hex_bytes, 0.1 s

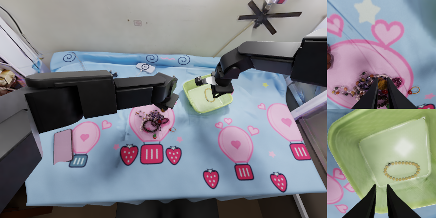R 227 522 365, 0 100 -2, -1 2 100, 16. L 3 559 319, 0 100 -1, 89 0 -45, 14. Base. Camera 599, 0 87 49, 100 0 0

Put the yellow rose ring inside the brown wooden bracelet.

8018067D67F87FD804D468037FA7F2800800800FFF800800800
